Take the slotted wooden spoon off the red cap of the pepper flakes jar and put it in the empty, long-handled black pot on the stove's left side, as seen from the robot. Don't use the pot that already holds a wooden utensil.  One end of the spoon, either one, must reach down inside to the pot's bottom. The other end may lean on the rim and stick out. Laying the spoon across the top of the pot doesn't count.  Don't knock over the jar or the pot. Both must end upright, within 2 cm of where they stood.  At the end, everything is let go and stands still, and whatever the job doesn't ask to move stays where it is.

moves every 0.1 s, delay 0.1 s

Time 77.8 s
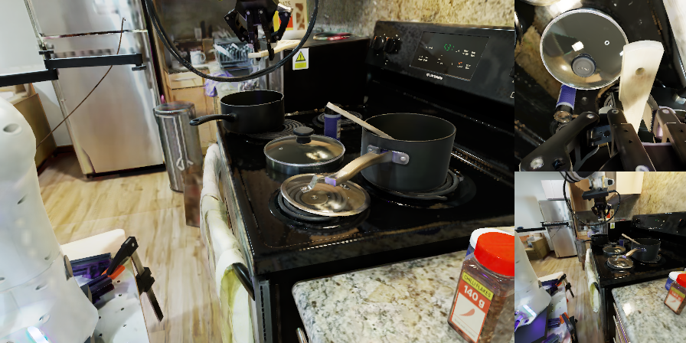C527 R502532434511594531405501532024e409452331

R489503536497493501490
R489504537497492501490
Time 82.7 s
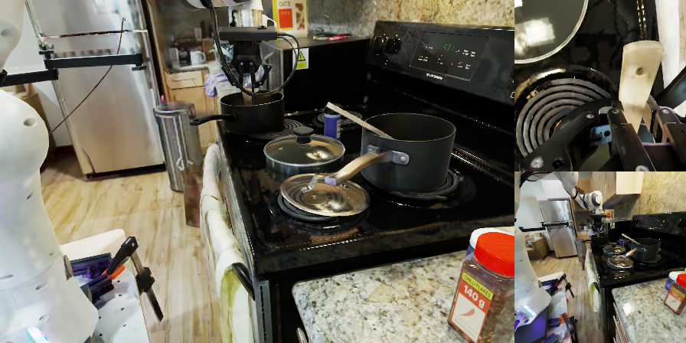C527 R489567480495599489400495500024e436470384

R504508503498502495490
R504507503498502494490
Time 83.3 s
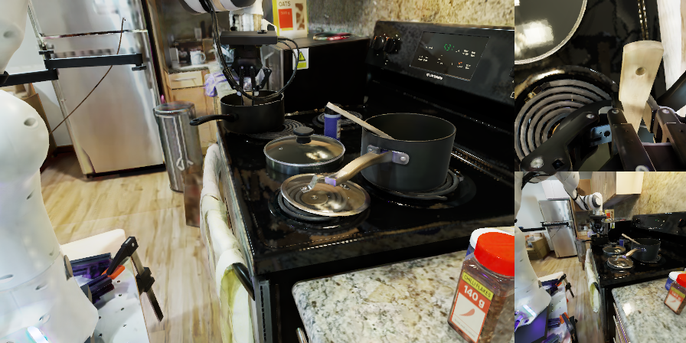C527 R489569480495599488400495500024e437472386

R504501502499501494490
R504501502499501494490
R503502502499501495490
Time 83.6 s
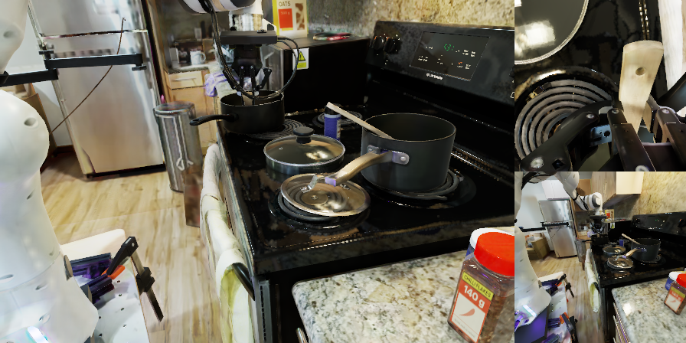C527 R489569480496599487400497501024e437472386

R503502502500501497490
R503502501
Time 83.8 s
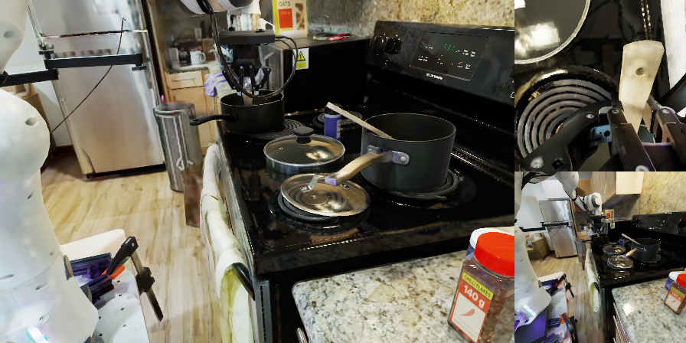C527 R489569481499599487400499501024e436472386

R503501499
R503501498
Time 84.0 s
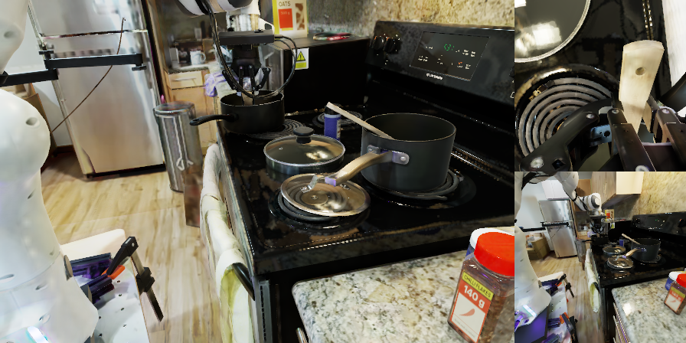C527 R489569481500599487400500501024e436472386

R501500498
hold
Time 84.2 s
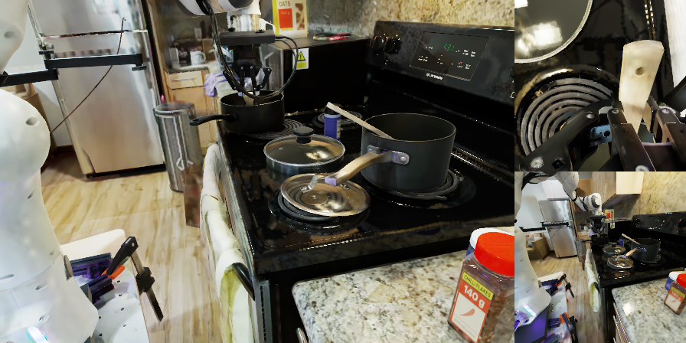C527 R490569481500599487400500502024e436472386

hold
hold
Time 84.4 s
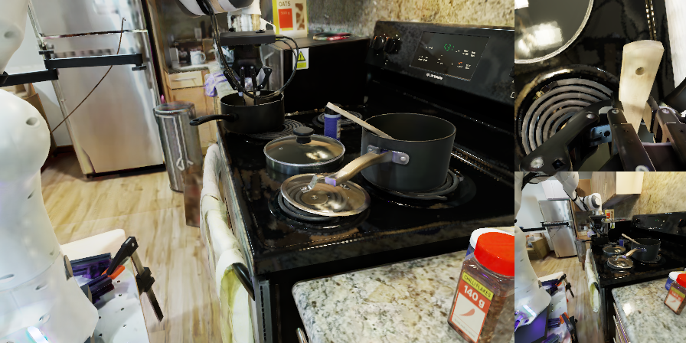C527 R490569481500599487400500502024e436472386

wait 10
R499500499500500500538
R499500499500500500538
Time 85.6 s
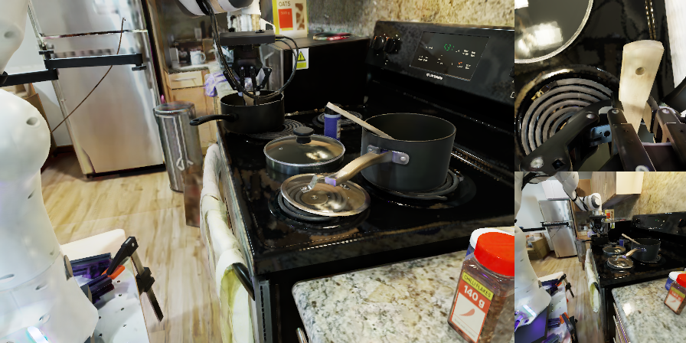C527 R490569481500599487400500502024e436472386

R499500499500500500538
R500499500500500500529
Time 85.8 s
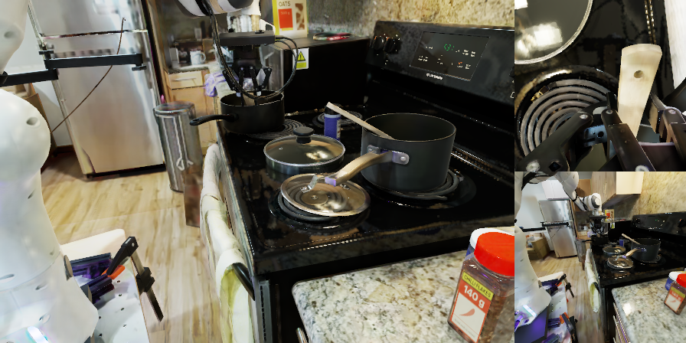C527 R490570481500599487400500502038e436472386

R501497501501500500519
R501497501501500500510
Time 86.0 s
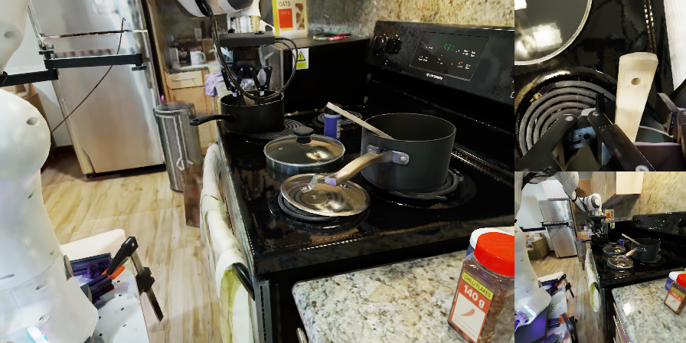C527 R490570481500599487400500502057e436472386

R501497500
R500499500
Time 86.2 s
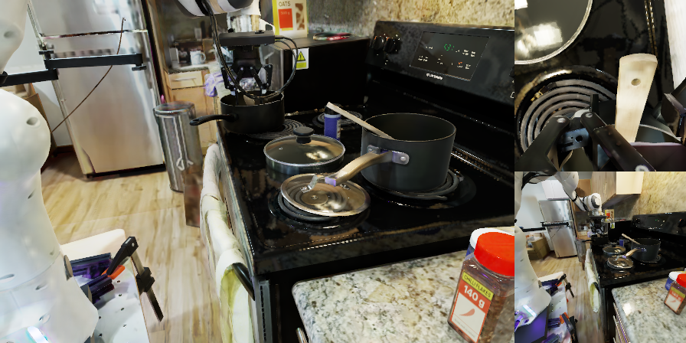C527 R490569481500599487400500502062e436472386

hold
hold
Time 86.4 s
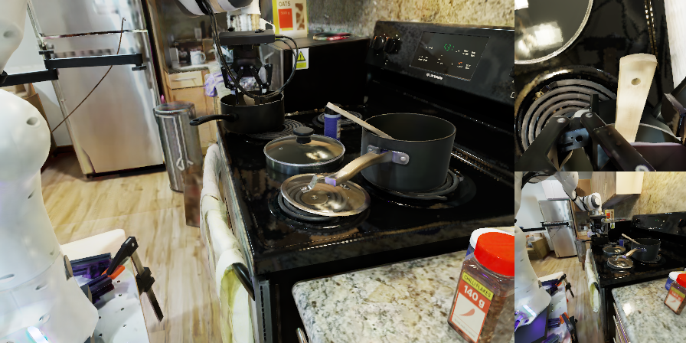C527 R490569481500599487400500502062e436471386

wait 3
R500486501502500500500
R500472501503500500500
R500450501506500500500
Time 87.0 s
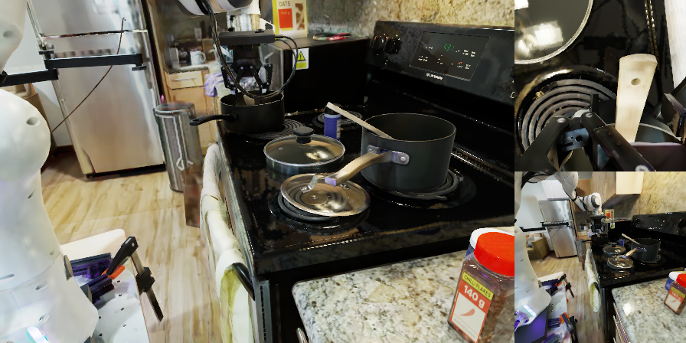C527 R490568481500599488400501502062e436471385

R499434500508500501500
R498424498508500501500
